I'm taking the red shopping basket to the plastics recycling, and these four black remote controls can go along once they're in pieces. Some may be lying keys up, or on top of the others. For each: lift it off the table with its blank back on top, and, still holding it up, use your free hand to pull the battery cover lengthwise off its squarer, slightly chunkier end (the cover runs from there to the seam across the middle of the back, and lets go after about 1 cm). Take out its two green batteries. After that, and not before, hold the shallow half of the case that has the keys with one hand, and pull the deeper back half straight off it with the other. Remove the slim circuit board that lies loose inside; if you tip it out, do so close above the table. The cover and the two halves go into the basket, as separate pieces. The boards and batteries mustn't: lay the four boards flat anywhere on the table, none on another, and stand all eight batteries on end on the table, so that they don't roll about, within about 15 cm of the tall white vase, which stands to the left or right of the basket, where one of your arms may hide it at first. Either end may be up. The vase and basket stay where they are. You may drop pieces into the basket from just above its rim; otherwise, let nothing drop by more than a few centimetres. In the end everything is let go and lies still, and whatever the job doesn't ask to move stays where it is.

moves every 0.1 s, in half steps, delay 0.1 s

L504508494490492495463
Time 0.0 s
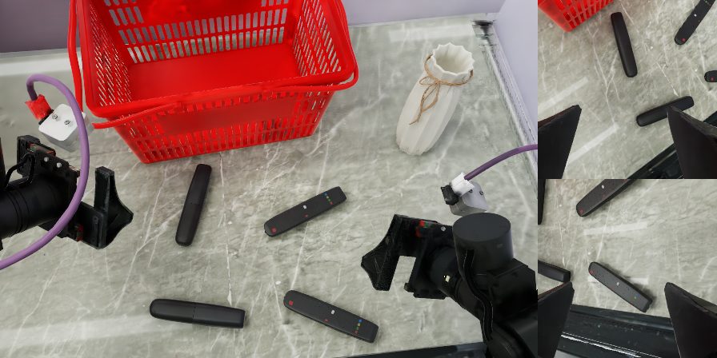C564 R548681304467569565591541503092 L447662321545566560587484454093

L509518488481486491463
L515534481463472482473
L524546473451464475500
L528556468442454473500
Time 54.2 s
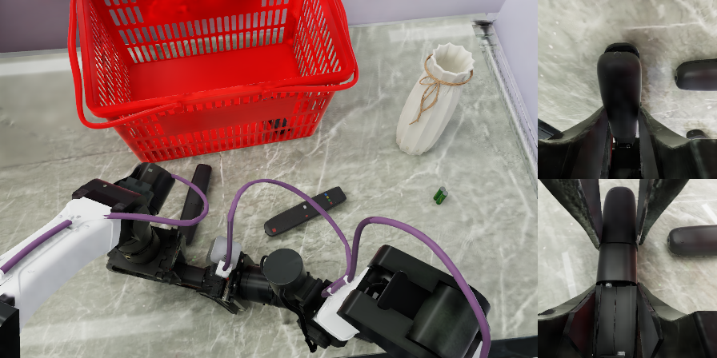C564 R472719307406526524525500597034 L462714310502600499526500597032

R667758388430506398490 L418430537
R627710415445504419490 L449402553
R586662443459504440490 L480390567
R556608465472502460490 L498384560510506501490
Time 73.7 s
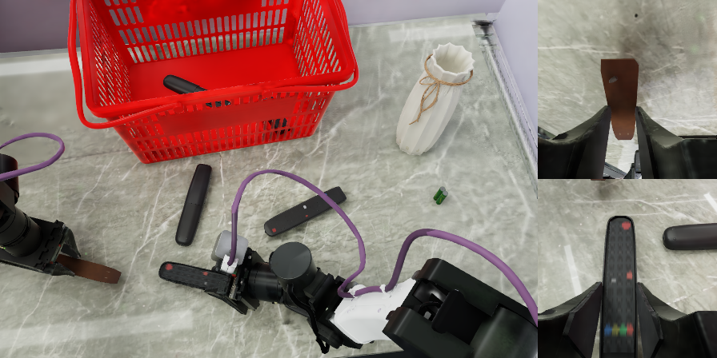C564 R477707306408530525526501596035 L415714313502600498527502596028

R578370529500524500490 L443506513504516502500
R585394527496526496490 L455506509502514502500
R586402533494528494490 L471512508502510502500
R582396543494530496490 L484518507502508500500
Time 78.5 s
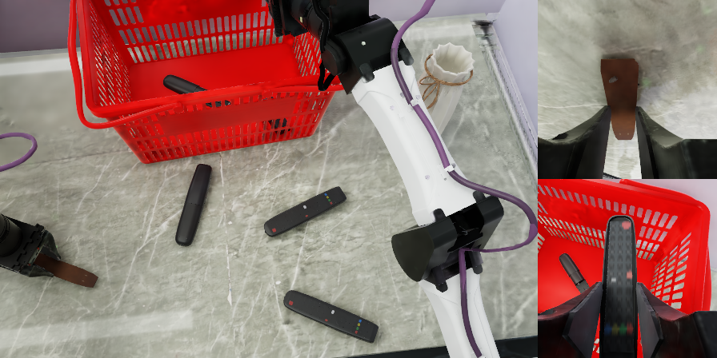C564 R508650401461534585591500542035 L405721315501600500535500594028

R495528510
R495536510
R495532510
R498518504
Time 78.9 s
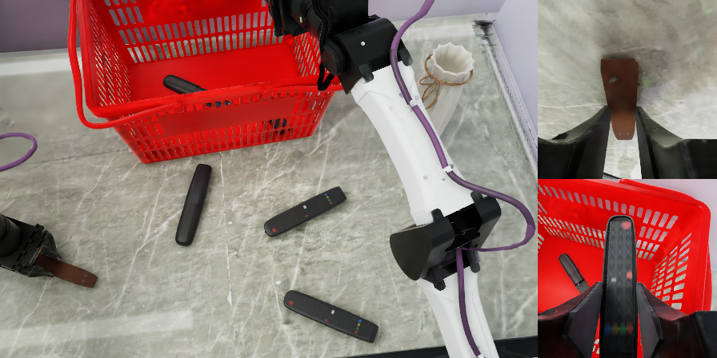C564 R508653402461535585591500542035 L405721315501600500535500594028

hold
R502482498
R502478498
R502482498
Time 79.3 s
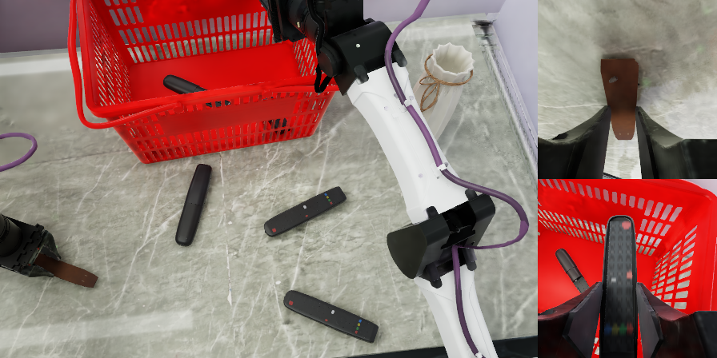C564 R508656403461537584591500542035 L405721315501600500535500594028

R500482498
R500484498
R500484498
R500484498504500502520 L500500500500500502529
R500486498504500502520 L500500500500500502529
R502486498504500502519 L500500500500500500522
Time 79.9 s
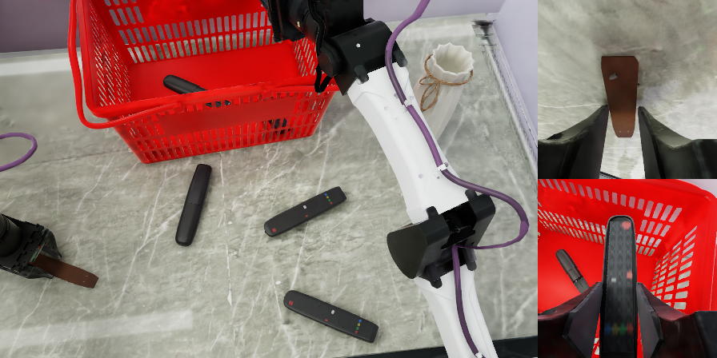C564 R508656403461537584591500542043 L405721315501600500535500594044

R500488498
R500486498
R498488500
hold
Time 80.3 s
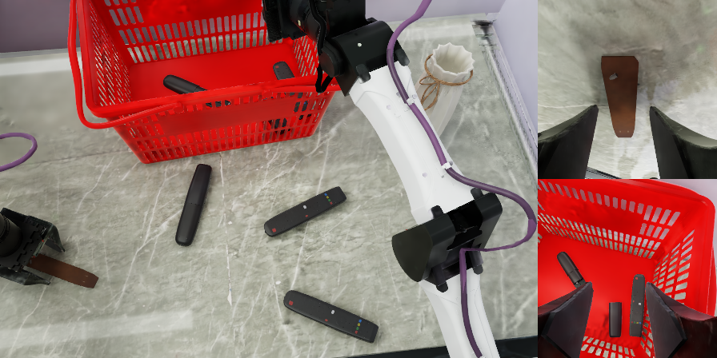C564 R508654403461535585591500542053 L405721315501600500535500594056

R515494483496496498500 L502474500
R530486466494492496500 L502448500
R554474433494486494500 L521424511510514507500
R571450414500482496500 L539402526523530515500
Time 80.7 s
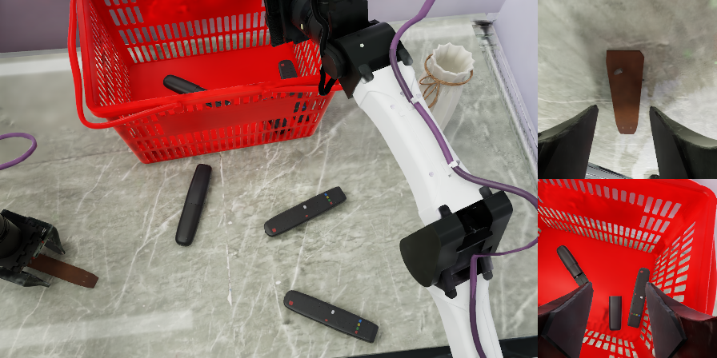C564 R510655399461539583591500542053 L406719314502600497535502594056

R578450398502478496500 L564416538535548522500
R570456394504476498500 L582440543539562526500
R557492389502474498500 L584472543540566528500
R547528387496472496500 L582494541540566530500
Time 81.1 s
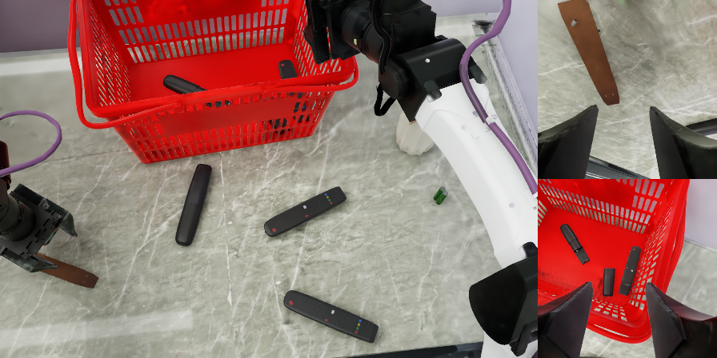C564 R524645382457539581588499547053 L416707318495599513555491583056

R539554386494472496500 L577494551546564531500
R537560388494474496500 L576484563552564531500
R535566388496476496500 L578478573558564531500
R533566388496476498500 L582476577562564530500
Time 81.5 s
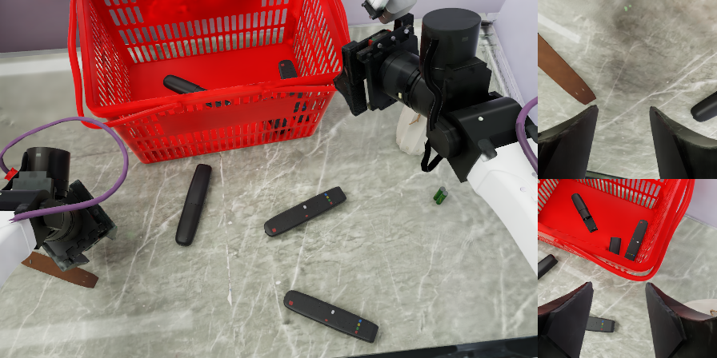C564 R533650362451542576584499555053 L431708321492595531580488558056

R529572389496476498500 L586474577564562530500
R524580393496478498500 L589470579566562528500
R520590395496478500500 L593464584571560524500
R518598395494478500500 L599458588575560522500
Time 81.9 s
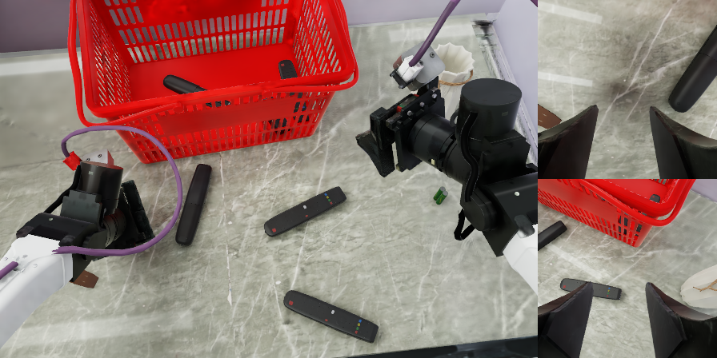C564 R540658344446542573580498560053 L445709326496585553596488526056

R516600401494478500500 L599454586577556519500
R512598407494480500500 L603450586577554515500
R505592420494480500500 L591464580571546512500
R504584430492482500500 L580480573564540510500
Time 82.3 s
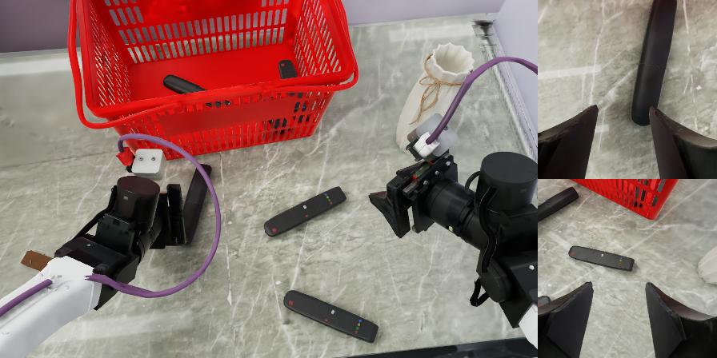C564 R545670327441541570576498565053 L460708333510568573600493493056

R501570448492484500500 L553492557548524505500
R500560458492486500500 L533496546538514500500
R496548474492488500500 L522482535530506498500
R493538484490490499500 L516474527524504495500
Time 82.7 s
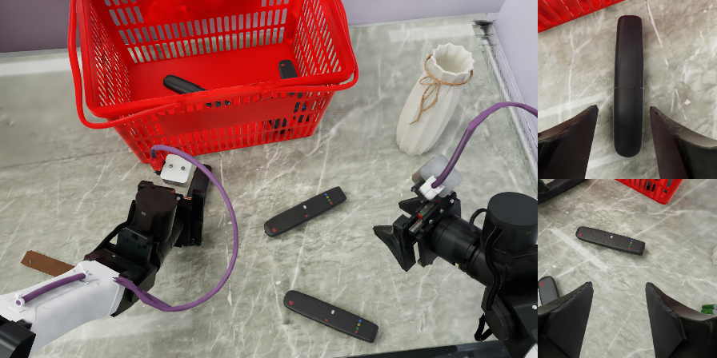C564 R546677319439541568573498568053 L466712338517558580598499480056

R492532492490492499500 L515472521520504497500
R492532494488492499500 L513474519518502497500
R492532494488494499500 L511478515516502497500
R494534494488494499500 L509480513514502497500
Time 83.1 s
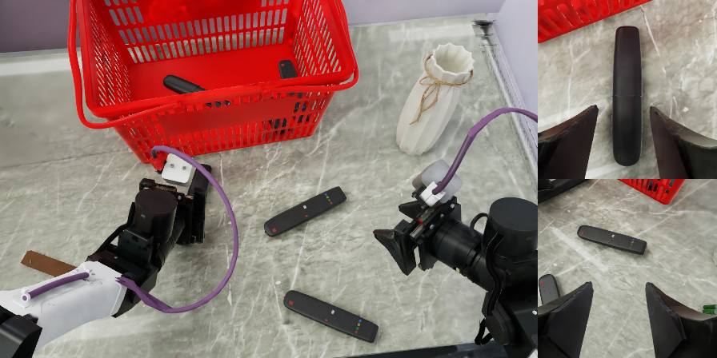C564 R546677318438540567573497569053 L467711340518554582598500479056

R494532494488494499500 L507484510512502499500
R496528496490496497500 L505486510508500498500
R498514496494498500500 L504490508506500498500
R500506498 L502496504
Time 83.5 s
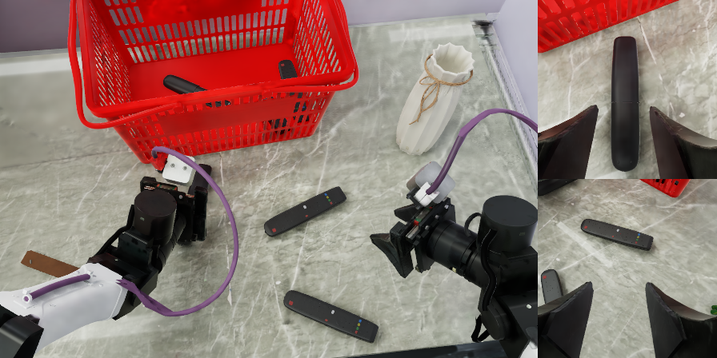C564 R545680318436543564571500571053 L468709341519550585598500478056

R500502498
hold
hold
L500504498
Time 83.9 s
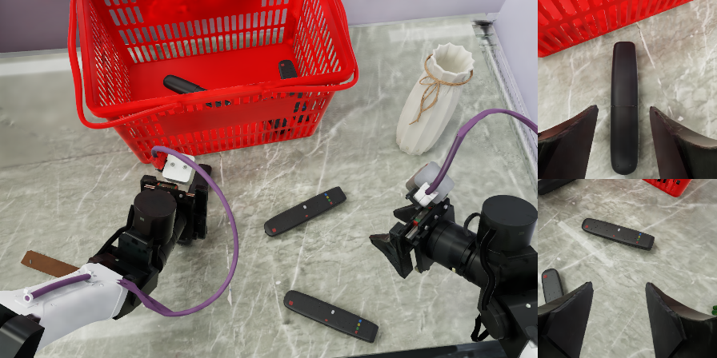C564 R545681318436543564571500571053 L468709342519548585598500478056

L500504498
L500504498
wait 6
L500512498
L498524498
L500536498
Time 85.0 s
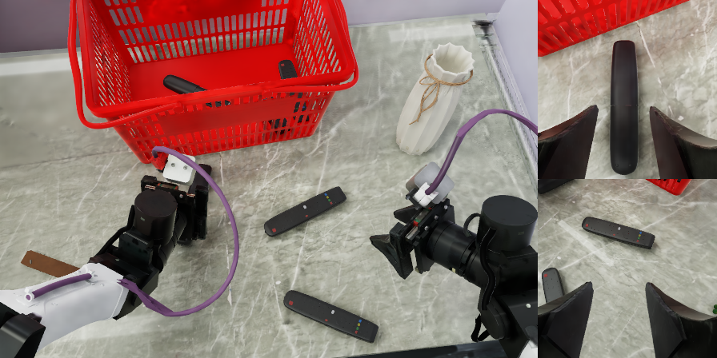C564 R545681318436543563571501571053 L468709342519549585598500478056

L500538500
L504524504506500496500
L506510508508498496500
L505494510510500495500
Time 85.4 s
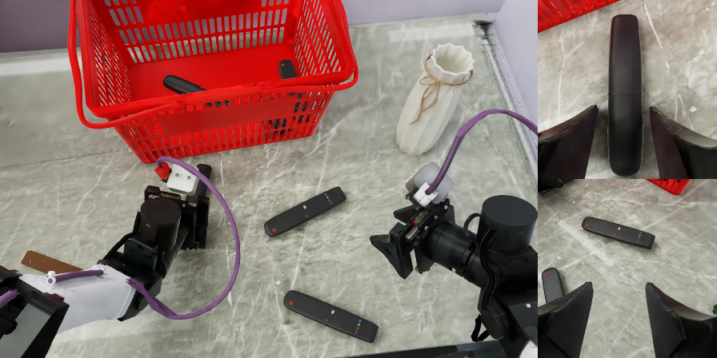C564 R545681318436543563571501571053 L467718340518553583598501478056

L505486512508500494500
L503486510508500494500
L504488508506500496500
L504488508506500496500
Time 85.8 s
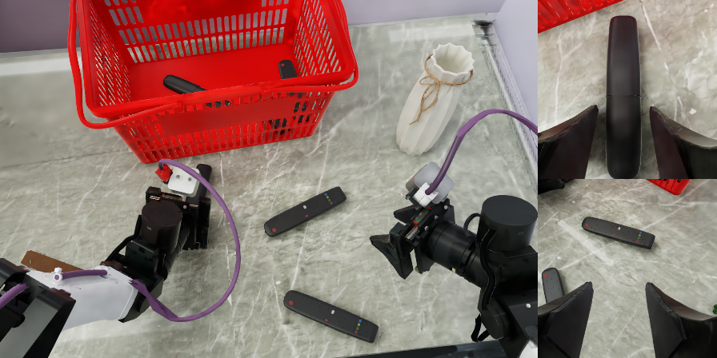C564 R545681318436543563571501571053 L468718340518551584598501478056

L502492506
L502494506
L500496504
hold
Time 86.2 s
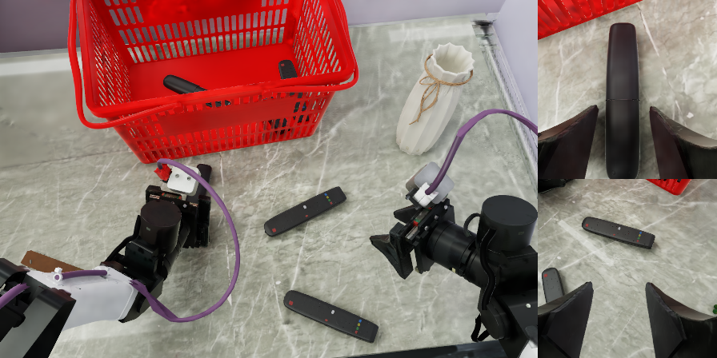C564 R545681318436543563571501571053 L468717341519549585598500478056

hold
L498500500498500500460
L498502500498500500460
L500500498498500500460
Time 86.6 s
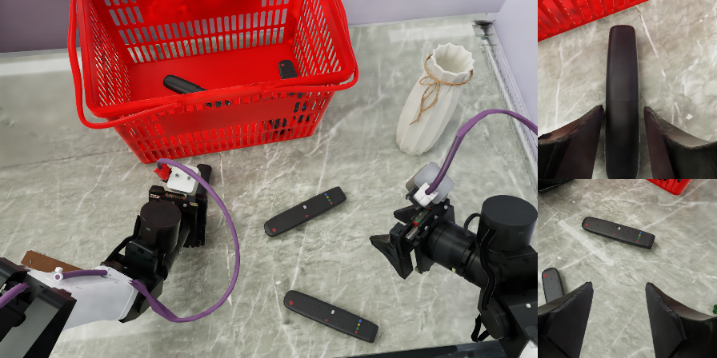C564 R545681318436543563571501571053 L468716341519548586598500478039

L500502498498500500469
L502502498498500500469
L500502498498500500469
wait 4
L500476500
L500450500
L500418492493512510490
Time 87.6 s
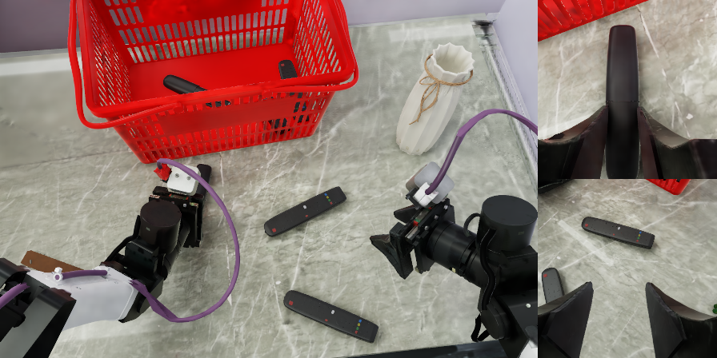C564 R545681318436543563571501571053 L468716341519549585598500478032

L507388490491522514490
L513398487489542523490
L513428479482556531490
L508478460474568539490
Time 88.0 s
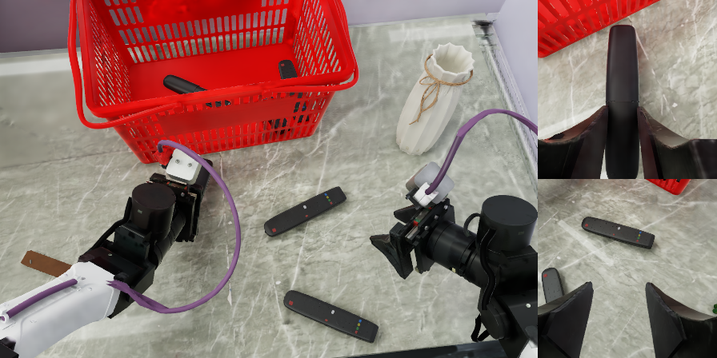C564 R545681318436543563571501571053 L469703339524554581595505469032

L509506448467576542490
L513504445472582534490
L517488449476586527490
R474504492502492502500 L519484451481590517490
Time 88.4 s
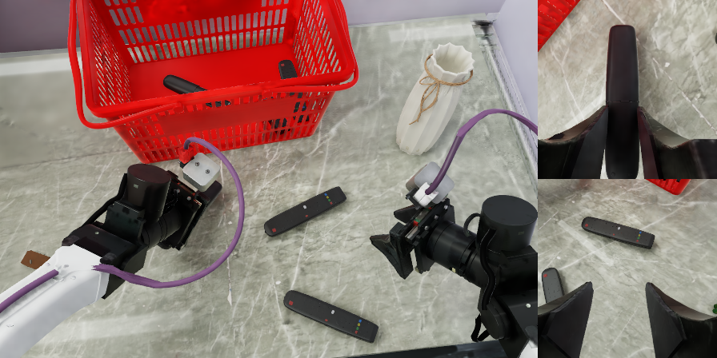C564 R545681318436543563571501571053 L469704331536573557576513436032

R449508487504482504500 L521484449481592509490
R407518476507468510500 L523488445482596499490
R374526466509458515500 L526492439483596491490
R356532459511452519500 L528490434485596477490
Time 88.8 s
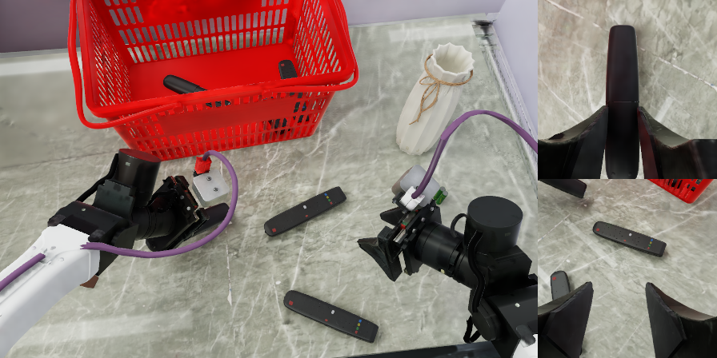C564 R538682316430542558564502577053 L470703325549580535549508413032

R348522461515450521500 L530486432488594465490
R348510467519452525500 L532480432493586451490
R346504465520450527500 L534476432497580442490
R350500467520452529500 L536472438504568438490
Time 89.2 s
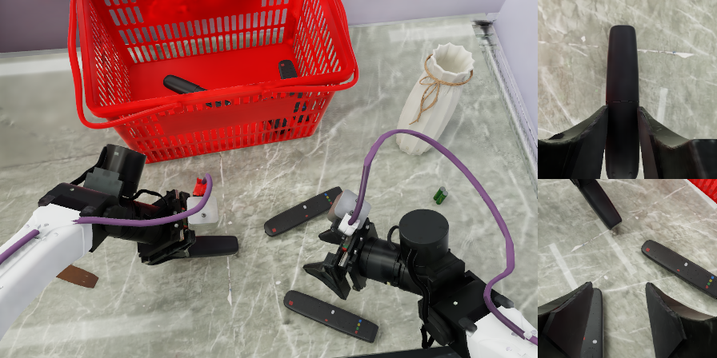C564 R516690310416537539544505590053 L470705317565576506513497401032

R354496465520454529500 L537468444506556438490
R369486480521466525500 L535468454505544444490
R380468497521476525500 L531472458503534450490
R401454510521486523500 L524476467500522462490
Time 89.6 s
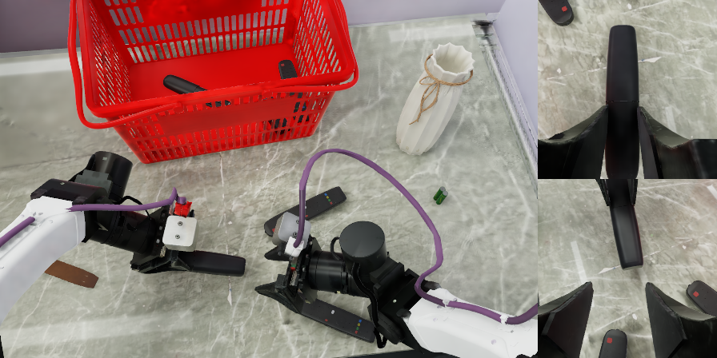C564 R496698305408532522525506597053 L472703311579561490488499401032

R423460513517492519500 L521478475498514472490
R451470509511496513500 L517478481495508478490
R472476504510498509500 L515482483493504482490
R482476501508498506500 L515484485493504484490
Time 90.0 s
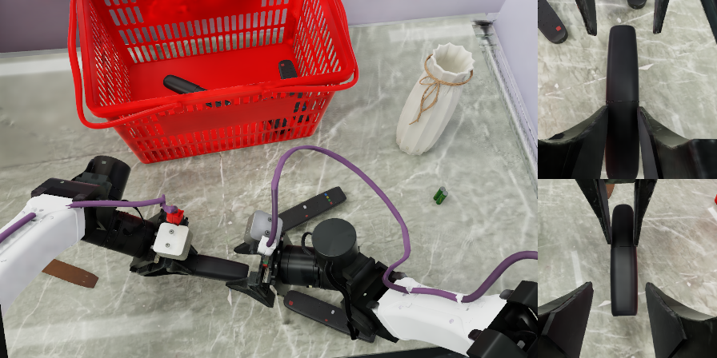C564 R487696306405525519520502598053 L473702309582555486482502402032

R486478497508498506500 L513484487493502484490
R486478497508498506500 L513486487493502486490
R486480497508498506500 L509488490495500488490
R486480497506498506500 L506490494496500492490
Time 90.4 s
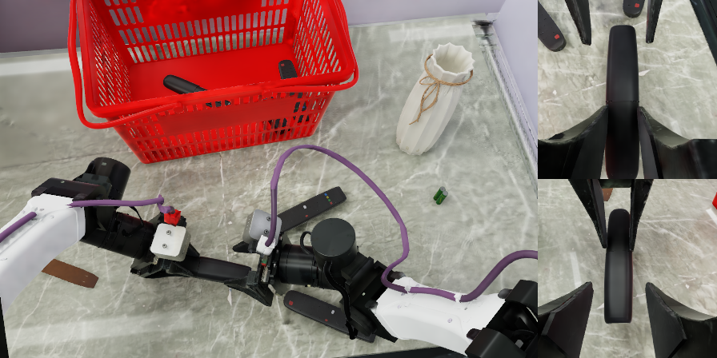C564 R486695307405524519520502598053 L475701308584551484480501402032

R490484499504498504500 L504496496
R496490502
hold
hold
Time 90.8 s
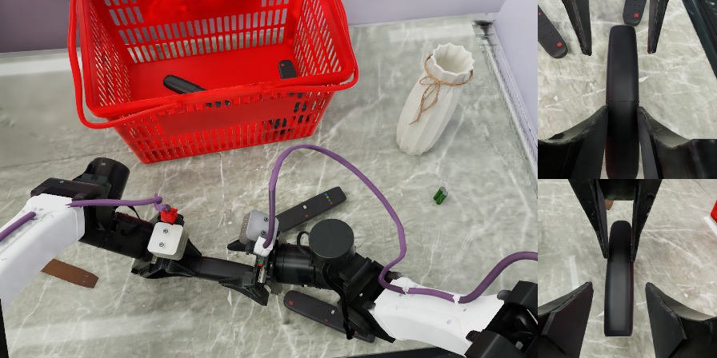C564 R484693306404522519519500598053 L475700308586548483481501402032

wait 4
R496512500
R492522500
R486532501500502498500
R482542501
R484538499500502496500
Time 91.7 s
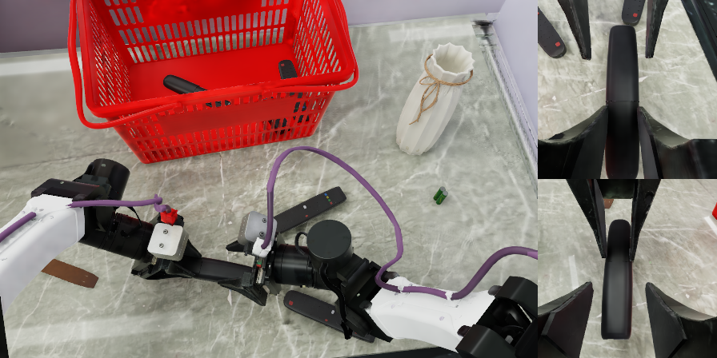C564 R483696306404522518519500598053 L475700307586548483481501402032

R486528503
R490512505
R492504506
R494502504
